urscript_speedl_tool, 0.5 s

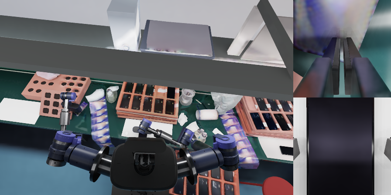R 9 1343 505, 6 92 40, 99 -1 -12, 88. L -627 1353 662, 0 100 0, 97 0 -23, 3. Camera 1371, 2 85 53, 100 -3 0

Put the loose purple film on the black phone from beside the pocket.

speedl(in_tool([0.108, 0.028, -0.148, 0.00, 0.00, 0.00]), a=5) # right
rq_move(9) # right
speedl(in_tool([-0.009, 0.004, -0.002, 0.00, 0.00, 0.00]), a=5) # left
rq_move(247) # left
